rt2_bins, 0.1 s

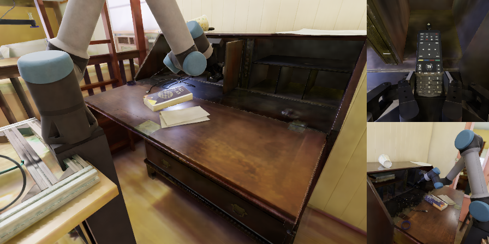R 667 -87 76, 71 1 -71, 2 -100 0, 46. Camera -101 -588 297, 63 61 -48, 69 -73 -3

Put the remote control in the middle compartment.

0 140 128 127 128 128 128 236
